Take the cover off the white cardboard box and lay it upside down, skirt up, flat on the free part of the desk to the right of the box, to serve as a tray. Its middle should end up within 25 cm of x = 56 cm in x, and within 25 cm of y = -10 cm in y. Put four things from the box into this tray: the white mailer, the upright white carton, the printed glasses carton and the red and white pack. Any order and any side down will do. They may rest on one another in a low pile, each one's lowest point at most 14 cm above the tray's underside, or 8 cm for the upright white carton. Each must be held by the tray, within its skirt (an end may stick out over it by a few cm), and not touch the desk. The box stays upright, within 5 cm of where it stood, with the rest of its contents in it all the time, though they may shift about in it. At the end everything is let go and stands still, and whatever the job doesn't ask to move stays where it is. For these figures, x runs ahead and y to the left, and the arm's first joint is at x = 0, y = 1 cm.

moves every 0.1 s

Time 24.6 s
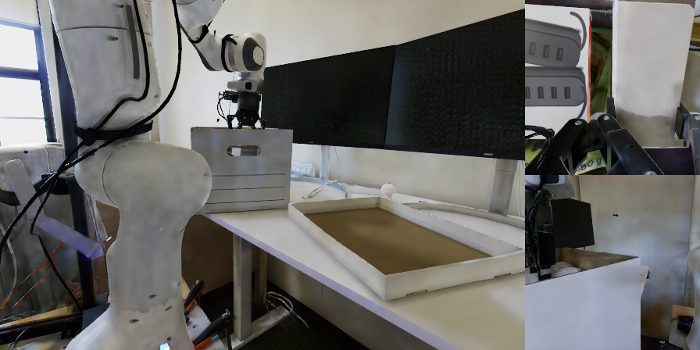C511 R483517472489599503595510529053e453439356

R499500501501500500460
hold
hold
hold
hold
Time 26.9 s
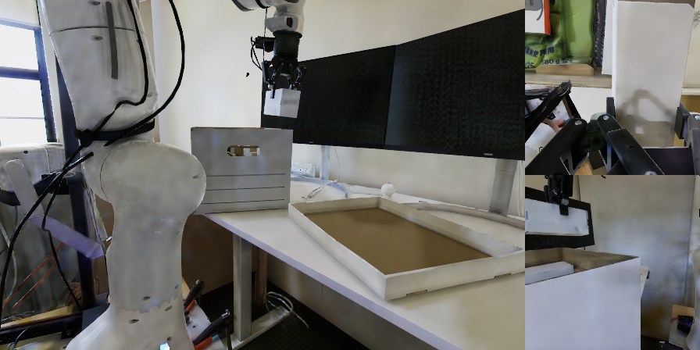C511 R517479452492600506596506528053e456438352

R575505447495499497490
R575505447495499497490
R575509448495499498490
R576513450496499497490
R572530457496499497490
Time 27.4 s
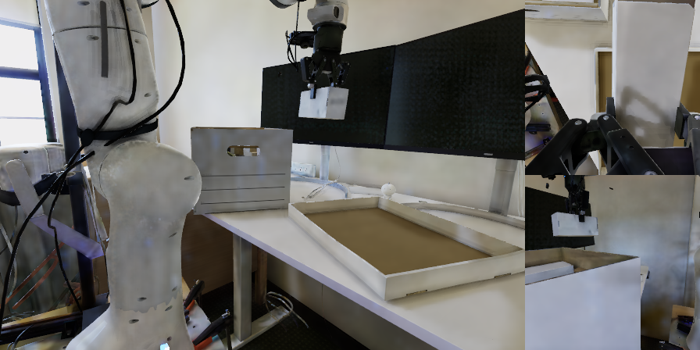C511 R541482433495600504596504529053e459438351

R567545463496500497490
R554565471496500497490
R543579477496499498490
R533586480496499498490
R528588480496499498490
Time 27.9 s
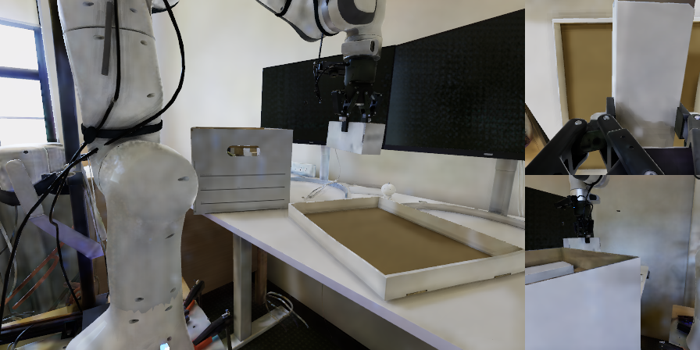C511 R562507422498600503596501528053e464439353

R524588482496499498490
R522588483496499498490
R516587487497498498490
R511585491497498498490
R507570494497498498490
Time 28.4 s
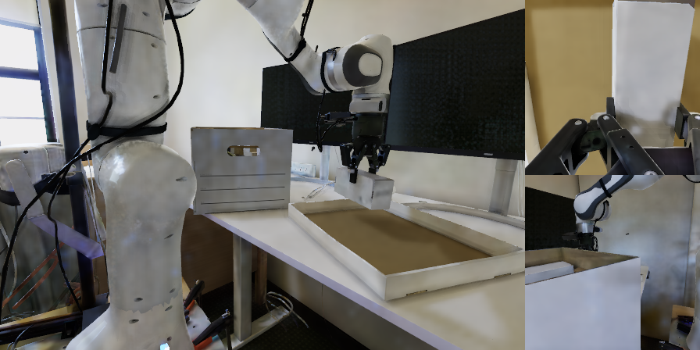C511 R568537418499600502596500528053e469440356

R505555496497499499490
R505538498
R505527499
R505515499
R505508500
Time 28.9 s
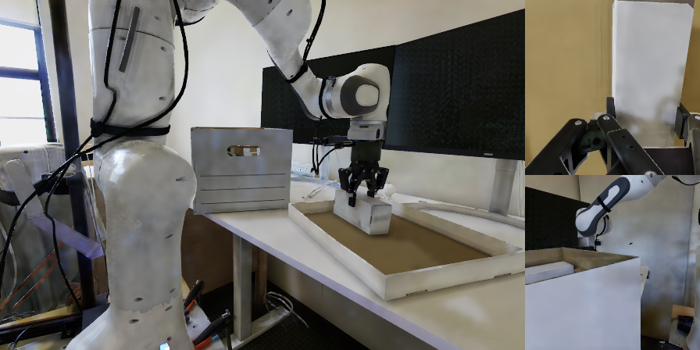C511 R568553417499600501596500528053e473441359

R505504500499498499526
R505504500499498499526
R504504499499498499526
R504504499498499500519
R503503499498499500510
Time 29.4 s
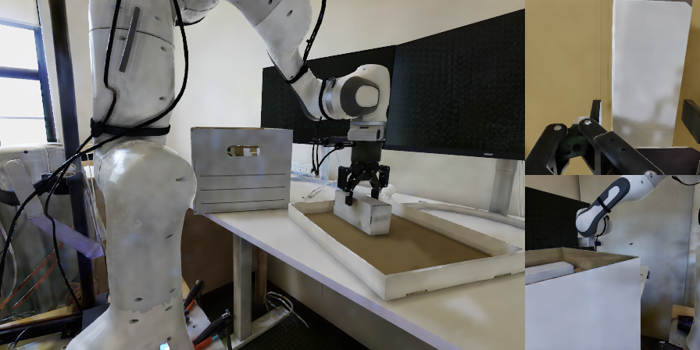C511 R568553417500600501596500528077e473441359

R503502500
R503501501
R503500502
R503499502
R502499501
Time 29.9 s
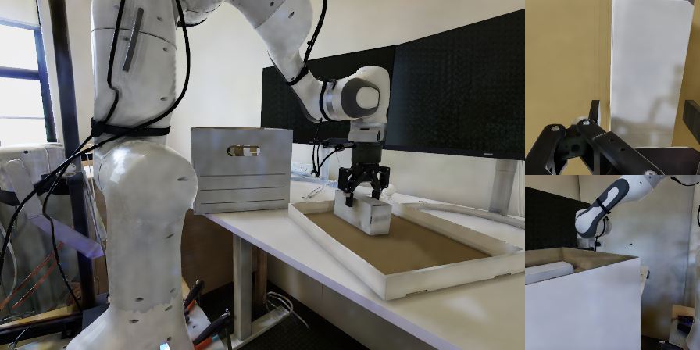C511 R569554417500600500596500529078e474442360

hold
hold
hold
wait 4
R499483499
R499467499
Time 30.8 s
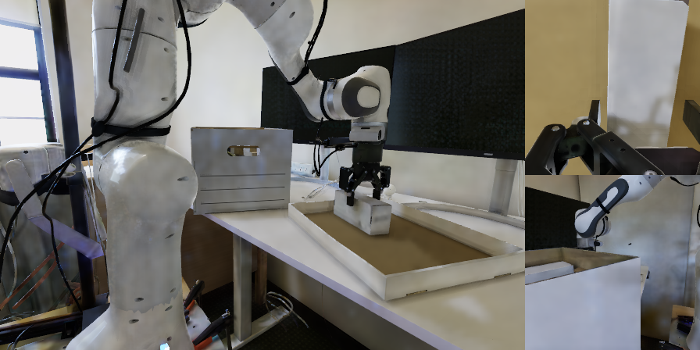C511 R569553417500600500596500530078e474442360

R496442502
R492422505
R480413516505502501500
R470412527509502502500
R460418537511503503500
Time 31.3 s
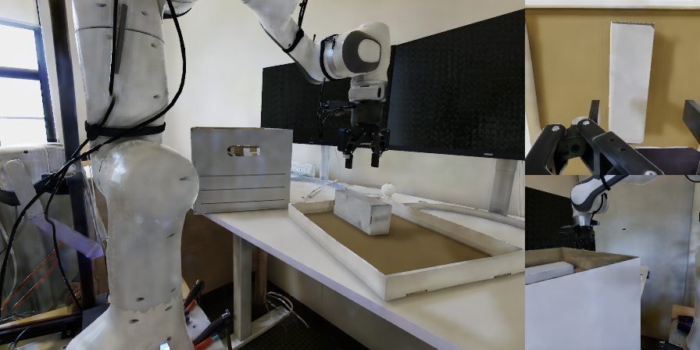C511 R566526422500600503596499529078e467440355

R455424544512503504500
R453428547513503504500
R453430549513503504500
R451436552513503505500
R448441555513503505500
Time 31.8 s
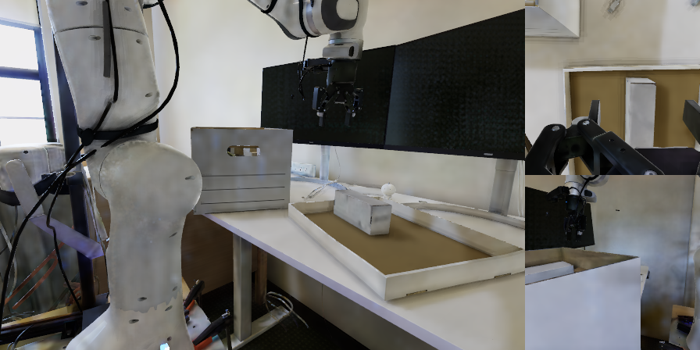C511 R550499440496598519596498527078e460438351

R443457561511503505500
R439471566509503504500
R436486569507503504500
R436496571507503503500
R439501573508503503500
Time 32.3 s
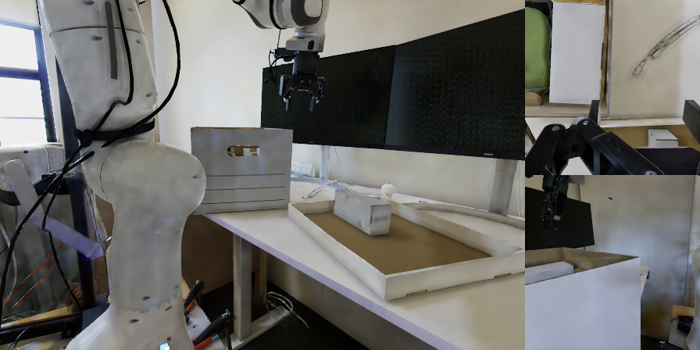C511 R527489464493596528597499526078e457438352

R440505573508503503500
R441507573508503503500
R442508574508503503500
R442506574508503503500
R443504574508503503500
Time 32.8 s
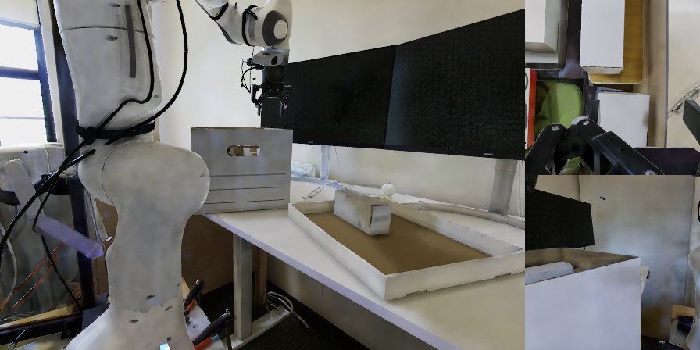C511 R503491489492593535597499525078e457439357

R452502564507503503500
R462501554506503503500
R480500535504503502500
R494499521503503501500
R502498512502503501500
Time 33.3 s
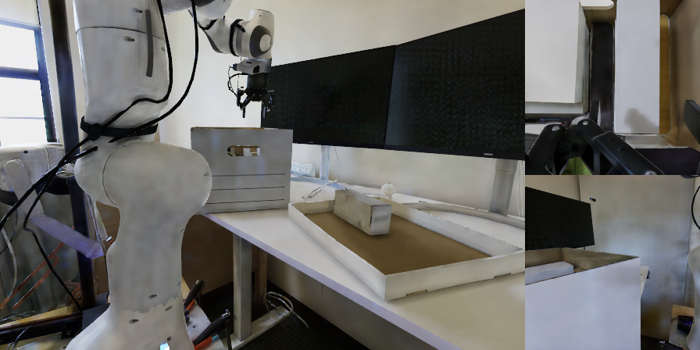C511 R490492503490591539597500524078e458440364

R503497508502503500500
R502497506502502500500
R502498505
R501499504
R501500503
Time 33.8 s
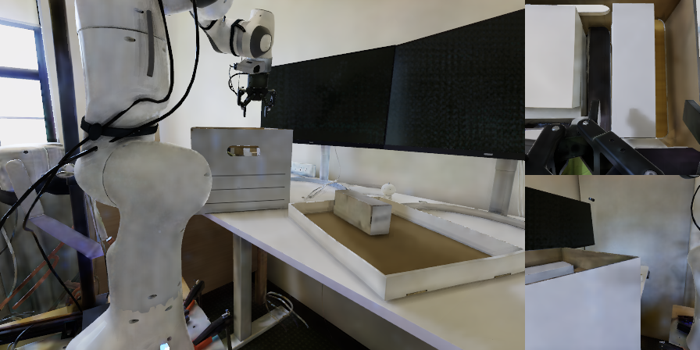C511 R491492505491591541597500523078e459440364

R500500502
hold
hold
hold
hold
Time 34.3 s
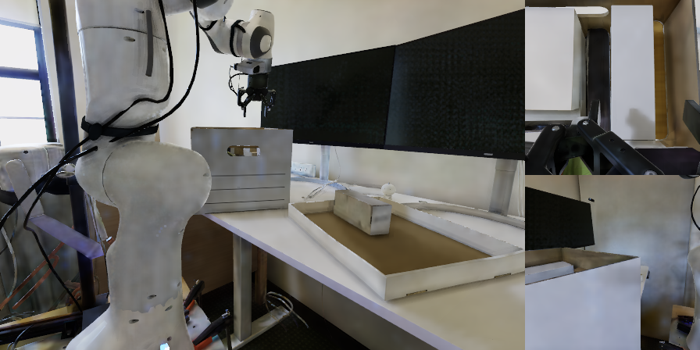C511 R491492505491591541597500522078e459440365

R499511505
R497522510
R496533514
R496540516
R496539514
R496536512
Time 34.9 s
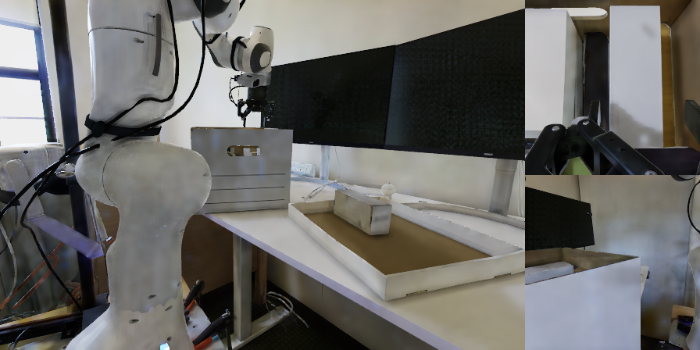C511 R490503511490591541597500523078e461442369

R495531509
R495528508
R495519504
R496512501
R496506498500501499460
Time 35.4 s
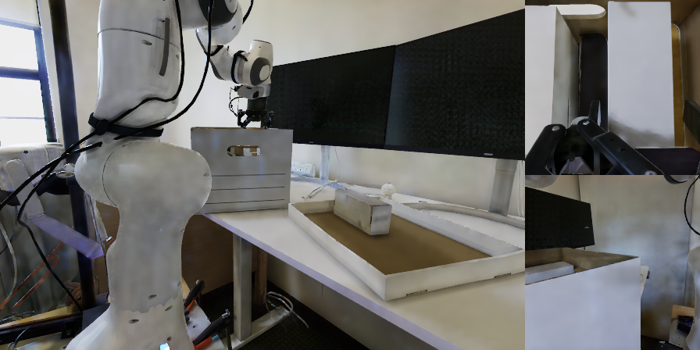C511 R490510515490591541597501522077e463443373

R497502496500501499460
R497502496500500499460
R497502495499500499460
R497502495499500499460
R498502495499500499460
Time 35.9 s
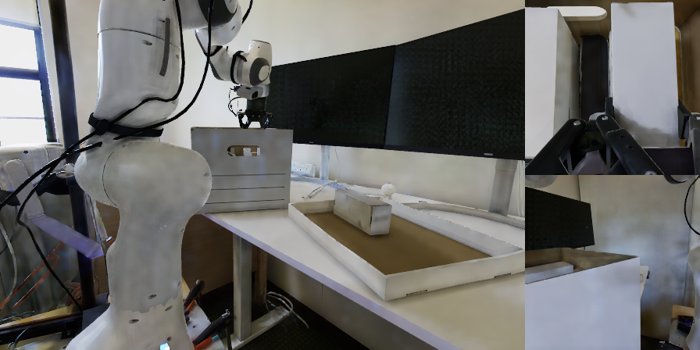C511 R489510515490590541597500522054e463443373

R499502495500500500460
R499502495499500500460
R500503495
R500503496
R500503497
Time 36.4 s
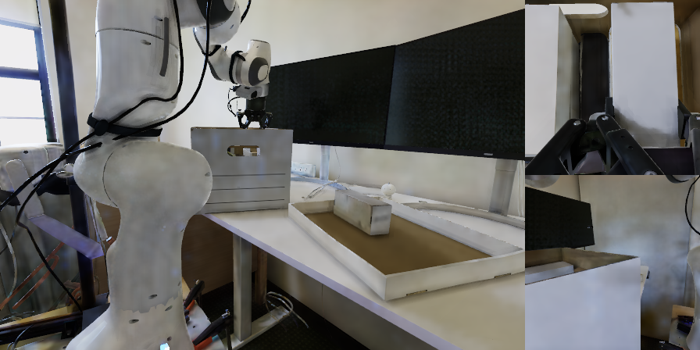C511 R489510514491591542598499522054e462443372

R500503498
R500503498
R500503499
R500503499
R500503499
R500503499
R500503499
R500503499
R500503499
R500489498
R500475497
R502454488
R504433482
R508417472
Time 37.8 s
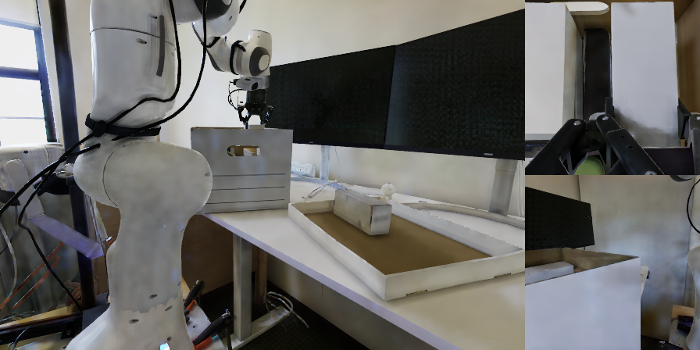C511 R490502510491591540598500522054e460442369

R510409464
R520425449
R528443438502499501490
R536467429502497501490
R540484424502495501490
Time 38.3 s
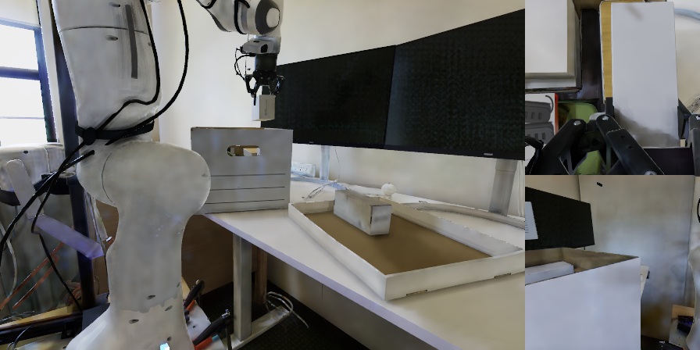C511 R500480488492592539598500520054e455439355

R540494422502495501490
R538496421503494500490
R536496422503494500490
R535494422503494499490
R535493423503494499490
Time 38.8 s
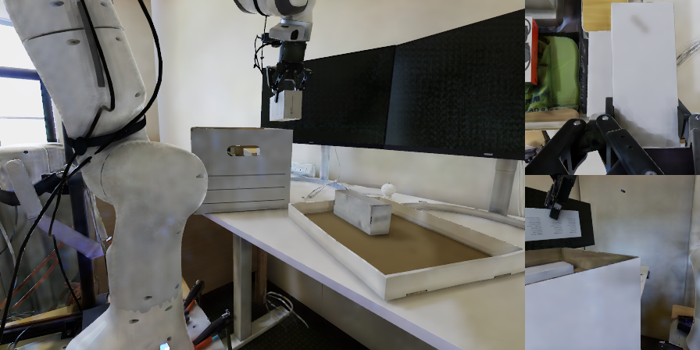C511 R519481457490592539598502522054e449438340

R535493424503494499490
R536496425503495499490
R538500426503495499490
R536518433502495498490
R534534439501495497490
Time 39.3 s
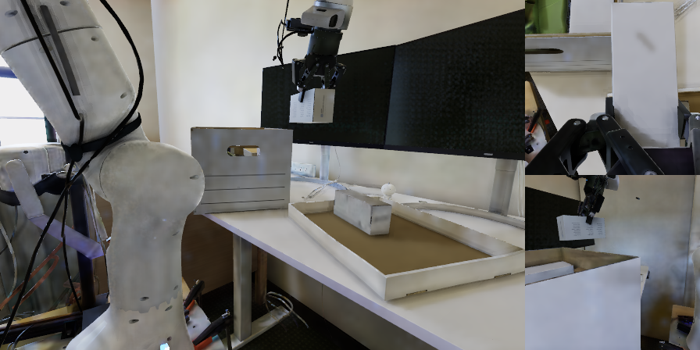C511 R534485427487590541597503524054e445440331

R527554451500495497490
R523566462500495496490e493501501
R522573470501496495490e496500505
R522575473501496494490
R522576477502497495490
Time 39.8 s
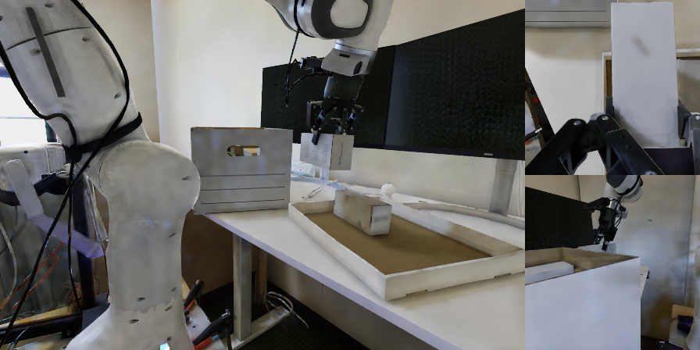C511 R540514411485591539596504527054e445440330

R522576480502497495490
R520576488502497496490
R518576495502498496490
R517561500502498496490
R516547503502498495490
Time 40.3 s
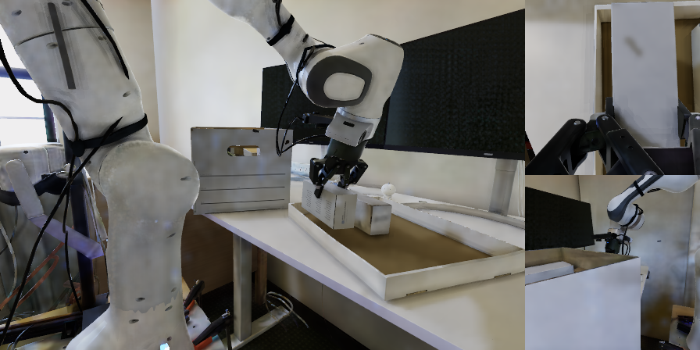C511 R541545405485591539596505527054e450439334

R517530505502498495490
R517519507502498495490
R517506508502498495490
R517501507502498495490
R517501507501498495524
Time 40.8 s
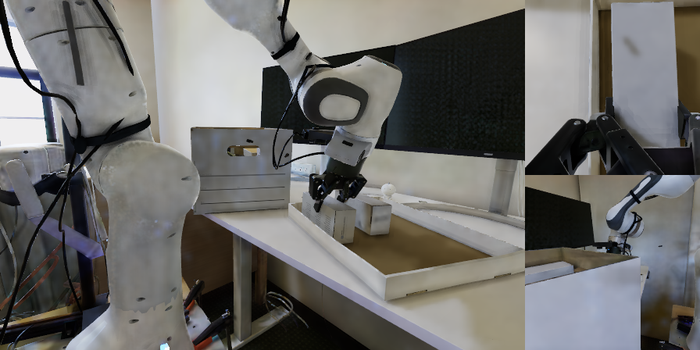C511 R542552405485590540596504527054e454438337

R517501506501498495524
R517501506501498496524
R516500506501498496517
R514497506501499497509
R512494505
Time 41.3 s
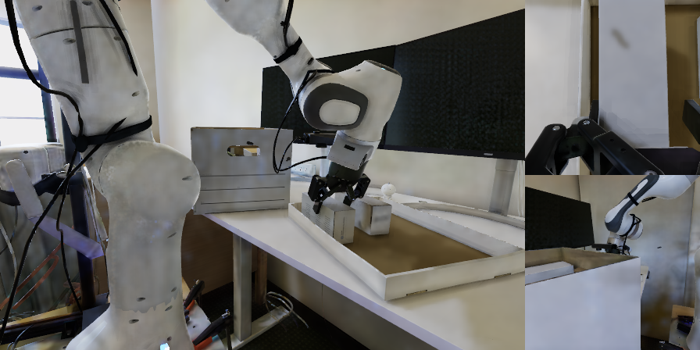C511 R544554406487591540596501529078e455438338

R508493504
R504495502
R501497501
R498499500
R497500500
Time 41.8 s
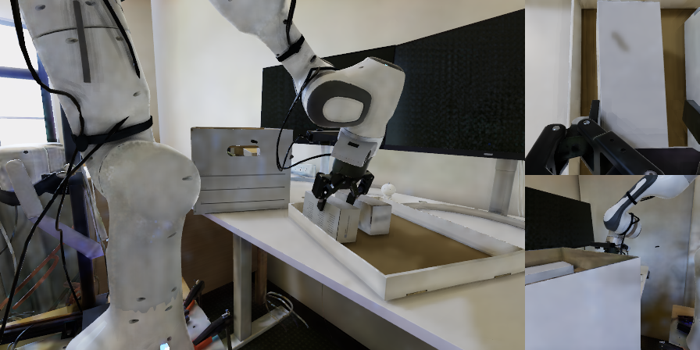C511 R546552407488591541596500529078e456438339

R497500500
R497500500
R497500500
R497500500
R497500500
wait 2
R501485495
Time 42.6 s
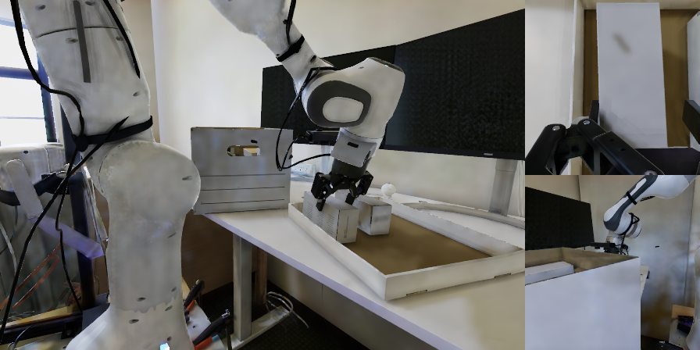C511 R546552407487591540596500529078e456438339

R502471490
R501446494
R498427497
R489418512496503495500
R481418524493505490500
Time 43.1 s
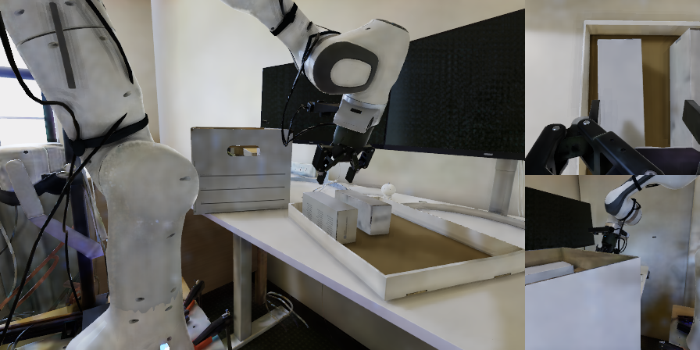C511 R545533410488590541595499530078e449439334

R472425535491506488500
R467432541490507487500
R468436542490508486510
R470438541490508486510
R472440543490508486507
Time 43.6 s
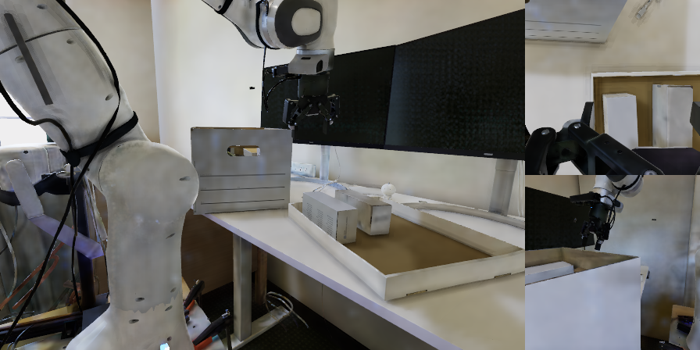C511 R531506429505594533595486526089e436441331

R473441545490508486500
R472449551489509484500
R470457556488510483500
R469475563487510482500
R469490568487511481500
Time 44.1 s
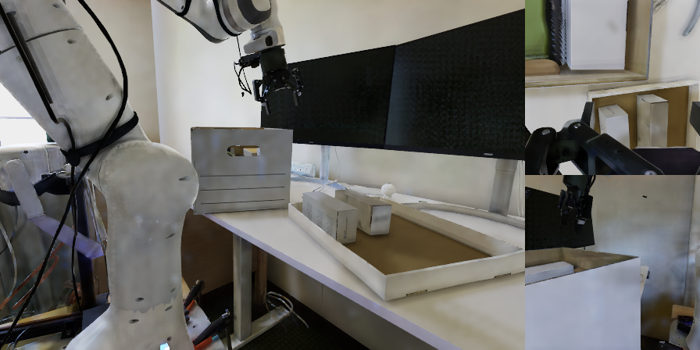C511 R514490450528594519592468523088e432441336

R474516566490510484500e513494549
R478535563492508488500e517495549
R490543547496506493500
R499543536499504496500
R507526522501503497500
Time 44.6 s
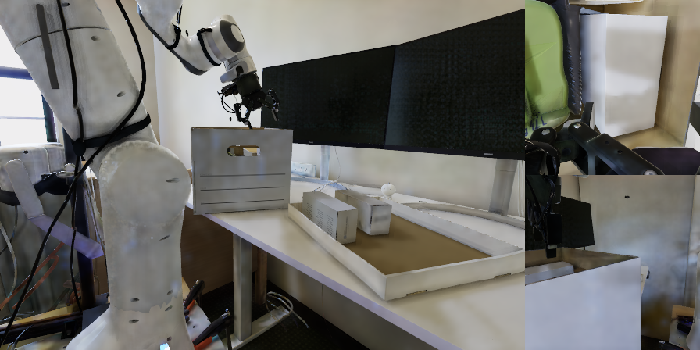C511 R502503468539592507590461521088e435440349

R511512513502503497500
R511502508503502497500
R509496506503502496500
R508495505503501496500
R507495505503501496500
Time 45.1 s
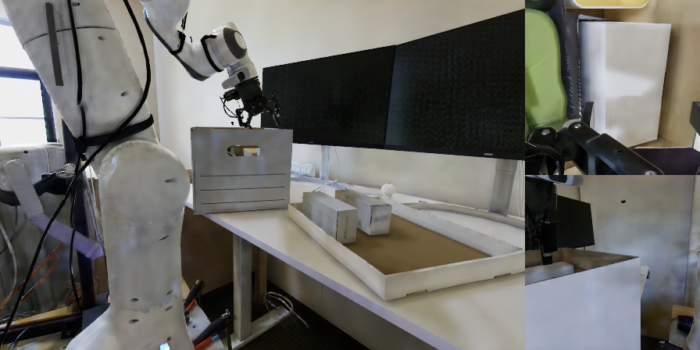C511 R504506470539592508590460520088e438440352

R506496503502501497500
R504498501
R503499500
hold
hold
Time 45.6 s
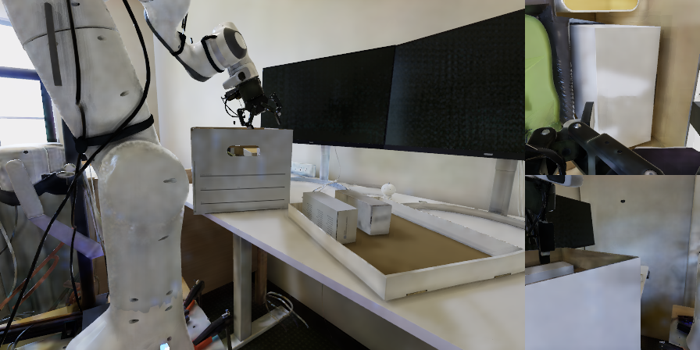C511 R505505471541591509589458518088e438440352

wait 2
R500518499
R501536499
R502547499
R503550499
R503542500e498502511
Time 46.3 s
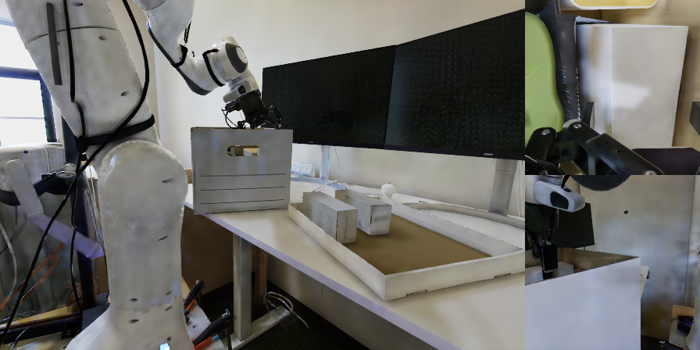C511 R506517471542590509588457518088e438440353

R502533501e495502511
R499523500
R494516499
R485513496
R478512495500501503500e477505498
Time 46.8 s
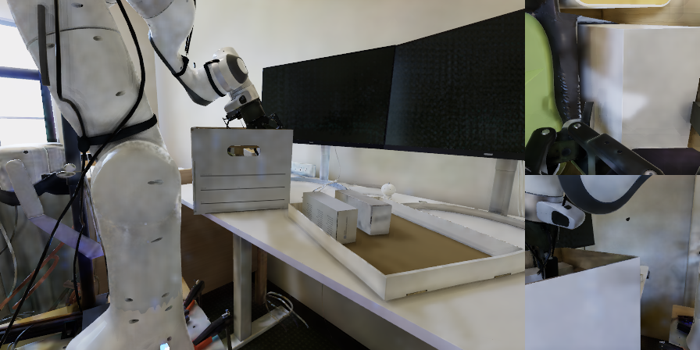C511 R507522471544590509588455518088e436440355

R470511494500501503500e470508497
R464511492
R462512490499499503500
R461513489498498503500
R473507489498498504500e470510495
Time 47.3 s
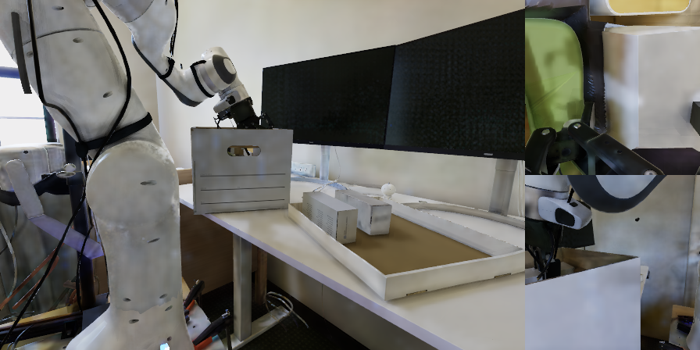C511 R498521471545589510587454516088e427443354

R482500491498499504500e474510499
R494491493497499505500
R505482495496499505500
R514481498497498505500
R519483503498498505500e505500513
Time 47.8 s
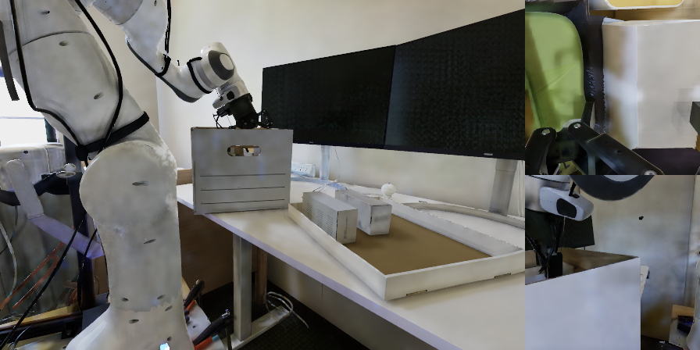C511 R500518469544589509588455515088e423445355

R519491504498498506500e508499514
R518497505498497506500
R513501505498497506500
R508503506498497506500
R504505507499497505500
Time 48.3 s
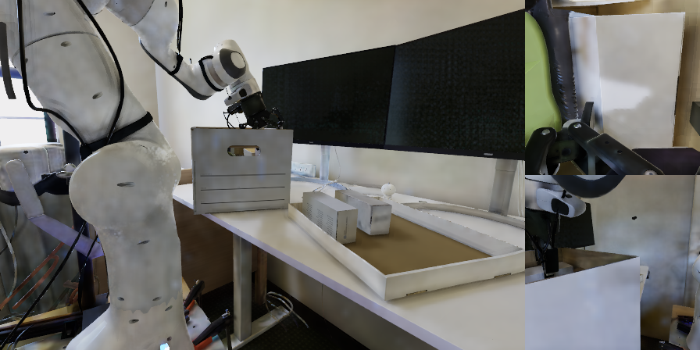C511 R507517470542590508589457515088e425444359

R502506506499497504500e506499509
R503507505499497503500e502501508
R503508504500497502500
R503508504500497501500
R503508503501497500500
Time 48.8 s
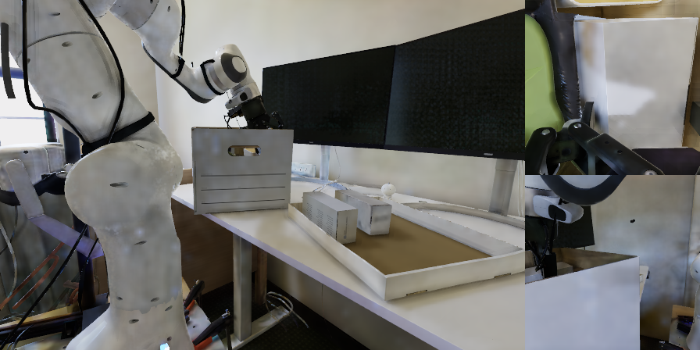C511 R507520471542591507589458516088e425445361

R503510502501497499500
R502512501501498497500
R500512499501498497500e483508505
R498510498501499497500e480509504
R498506497
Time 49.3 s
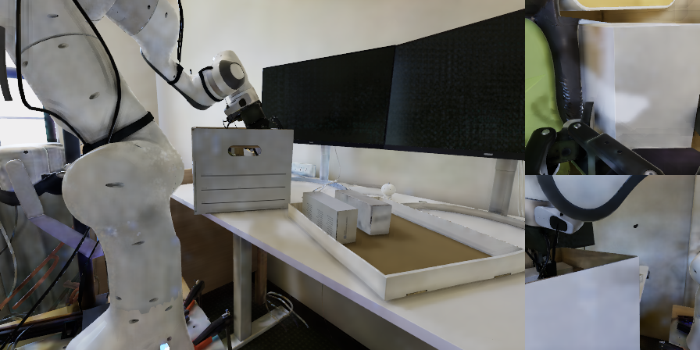C511 R507524472545589508588455517088e423446362

R498506497
R499506497
R500506498
R500506498
R500506498
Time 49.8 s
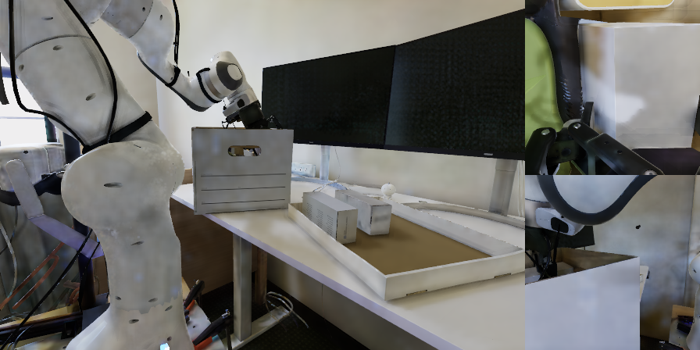C511 R507523471546588509587453516089e420447362

R499506498
R499506498
R499506498
R496505497499498504500
R493505497499498506500
R489503496498498510500
R485502495497498515500
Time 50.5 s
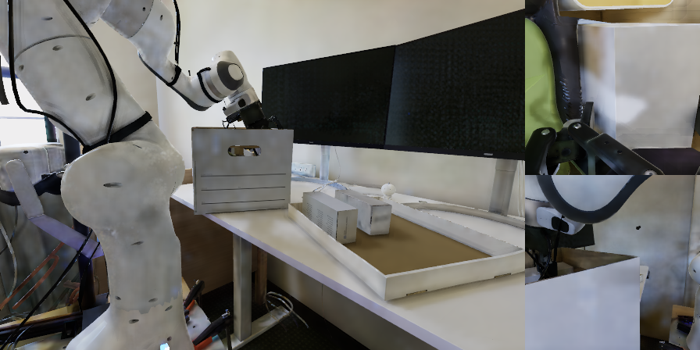C511 R507524471544589509588455516089e421446362

R483502495496498519500
R482501496495498522500
R485502499496498519460
R488503500497498515460
R490504500498498511460e518494501
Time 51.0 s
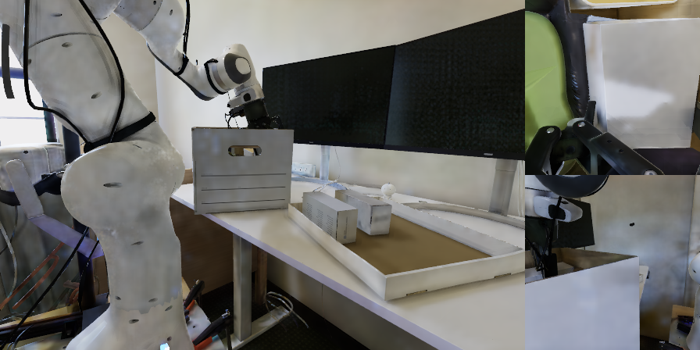C511 R506523470533594506593467517084e426444362

R490505499498498509460e513496501
R491505499498498508460
R491505499498499508460
R491505499498499508490
R491505499499499508490
